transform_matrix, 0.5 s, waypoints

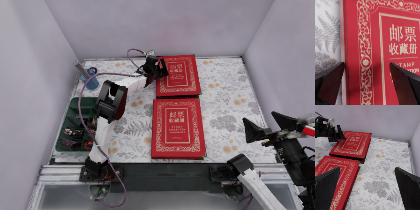R 110 -295 374, 98 21 5, 21 -98 2, 93. L 570 20 72, 80 -27 -54, -3 -91 42, 80. Camera -128 21 852, 52 2 -86, 0 -100 -2
right matrix: -0.058 0.205 0.977 0.110 0.012 -0.978 0.206 -0.295 0.998 0.024 0.055 0.374; gripper: 0.093
left matrix: 0.603 -0.026 0.797 0.570 0.321 -0.907 -0.272 0.020 0.730 0.420 -0.539 0.072; gripper: 0.080

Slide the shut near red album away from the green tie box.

right matrix: -0.059 0.205 0.977 0.110 0.012 -0.978 0.206 -0.295 0.998 0.024 0.055 0.374
left matrix: 0.682 -0.388 0.620 0.458 -0.099 -0.889 -0.448 0.064 0.725 0.244 -0.644 0.123
